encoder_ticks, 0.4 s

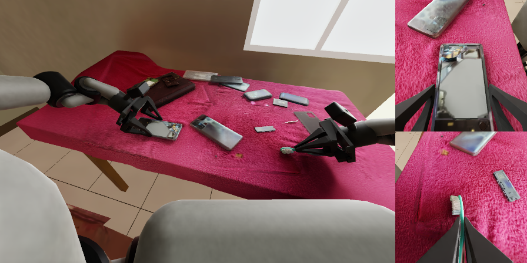R joints -88 103 -102 -115 45 -18 -62, 301 -230 20, 12 78 -61, 99 -15 1, 5. L joints -78 76 -85 -96 47 -23 -76, 390 195 20, -18 -75 -64, -97 24 0, 72. Torso joints 339. Base. Camera 64 58 329, 70 -1 -72, 0 -100 1
1045,3223,886,739,2563,1840,1338,5,1158,2916,1079,955,2583,1789,1188,72,339,0,0,2048

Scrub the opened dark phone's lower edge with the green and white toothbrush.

1045,3221,885,743,2563,1840,1342,0,1160,2916,1076,955,2581,1789,1193,55,339,0,0,2048
